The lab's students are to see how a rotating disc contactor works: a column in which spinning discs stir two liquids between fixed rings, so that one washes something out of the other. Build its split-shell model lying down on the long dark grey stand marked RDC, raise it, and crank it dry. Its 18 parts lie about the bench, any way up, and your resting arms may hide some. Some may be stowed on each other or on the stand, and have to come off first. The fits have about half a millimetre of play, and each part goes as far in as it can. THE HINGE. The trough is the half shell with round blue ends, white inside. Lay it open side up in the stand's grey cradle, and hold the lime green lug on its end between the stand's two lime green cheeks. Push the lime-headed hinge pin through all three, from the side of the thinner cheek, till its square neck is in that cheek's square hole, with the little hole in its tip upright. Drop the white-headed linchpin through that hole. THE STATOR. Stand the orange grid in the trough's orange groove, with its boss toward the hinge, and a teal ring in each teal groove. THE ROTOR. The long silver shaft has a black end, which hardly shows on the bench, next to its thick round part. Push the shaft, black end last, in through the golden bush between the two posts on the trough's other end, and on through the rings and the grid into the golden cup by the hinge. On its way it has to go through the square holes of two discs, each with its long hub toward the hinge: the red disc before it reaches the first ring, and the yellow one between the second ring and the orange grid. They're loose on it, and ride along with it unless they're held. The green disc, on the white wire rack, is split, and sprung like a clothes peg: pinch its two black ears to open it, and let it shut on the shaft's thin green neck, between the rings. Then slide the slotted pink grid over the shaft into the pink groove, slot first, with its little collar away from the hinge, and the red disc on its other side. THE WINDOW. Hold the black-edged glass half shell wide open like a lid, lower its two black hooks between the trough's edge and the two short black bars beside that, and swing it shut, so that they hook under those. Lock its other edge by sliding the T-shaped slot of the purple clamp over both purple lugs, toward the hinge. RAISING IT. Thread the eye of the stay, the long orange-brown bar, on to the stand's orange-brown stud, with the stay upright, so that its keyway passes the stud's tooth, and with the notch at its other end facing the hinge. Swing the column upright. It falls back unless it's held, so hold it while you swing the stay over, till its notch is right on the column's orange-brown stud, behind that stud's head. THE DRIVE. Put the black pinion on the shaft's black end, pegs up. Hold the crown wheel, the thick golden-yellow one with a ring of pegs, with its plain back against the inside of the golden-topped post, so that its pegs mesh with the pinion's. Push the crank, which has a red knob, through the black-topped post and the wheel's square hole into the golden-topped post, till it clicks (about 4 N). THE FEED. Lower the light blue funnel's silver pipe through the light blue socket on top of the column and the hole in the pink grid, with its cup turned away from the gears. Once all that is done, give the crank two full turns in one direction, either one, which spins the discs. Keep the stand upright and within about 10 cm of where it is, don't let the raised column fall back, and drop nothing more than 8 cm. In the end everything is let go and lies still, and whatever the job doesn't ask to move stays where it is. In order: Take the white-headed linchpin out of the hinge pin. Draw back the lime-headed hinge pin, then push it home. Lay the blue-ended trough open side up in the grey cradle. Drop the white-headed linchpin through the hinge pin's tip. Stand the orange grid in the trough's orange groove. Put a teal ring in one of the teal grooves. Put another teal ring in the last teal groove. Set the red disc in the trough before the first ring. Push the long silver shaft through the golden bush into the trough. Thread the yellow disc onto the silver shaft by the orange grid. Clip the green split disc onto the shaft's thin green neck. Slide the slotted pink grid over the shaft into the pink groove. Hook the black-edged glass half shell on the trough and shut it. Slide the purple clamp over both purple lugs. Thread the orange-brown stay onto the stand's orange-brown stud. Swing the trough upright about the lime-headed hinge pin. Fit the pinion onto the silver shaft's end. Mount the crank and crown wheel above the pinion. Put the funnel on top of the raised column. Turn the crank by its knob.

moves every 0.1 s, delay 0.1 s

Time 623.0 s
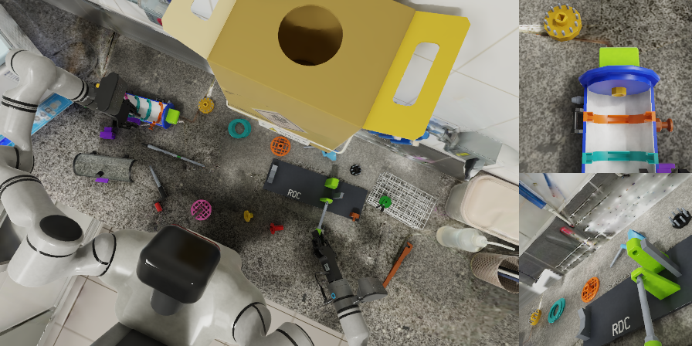C583 R541718231475550583566571477016e532647129 L402725317525597493473500404031e364656275

R501500496
R501500498
hold
hold
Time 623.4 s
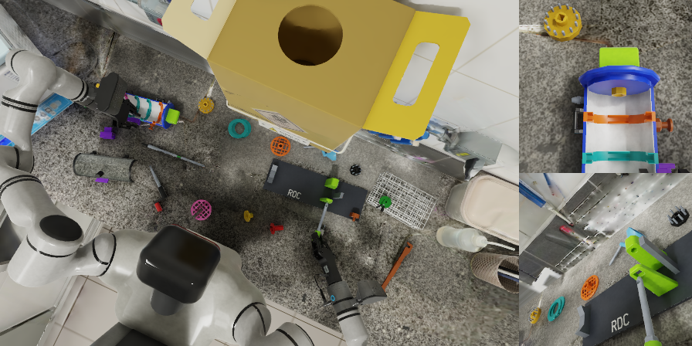C583 R541718230476550583566571477016e531647128 L402725317525597493473500404031e364655275

hold
L500500500500500500469
L500500500500500500469
L500500500500500500482
L500500500500500500486
